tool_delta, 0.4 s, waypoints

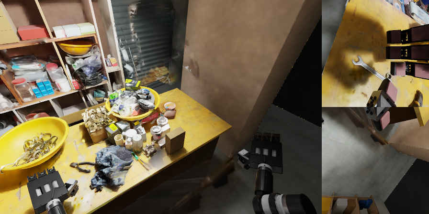R 458 671 418, -21 62 76, 97 6 21, 117, tips -37 85 167, 69 210 227, 67 239 202, 64 257 170. L -485 762 314, 10 60 79, 99 -12 -3, 19, tips -20 -100 154, -24 -118 137, -38 -136 112, -39 -155 88. Base. Camera 816, 0 62 78, 100 0 0

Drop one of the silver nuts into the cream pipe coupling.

R500500500t499500499i499500500m499500500r499500500 L595553520478496519499t500500500i500500500m500500500r500500500 B500500500
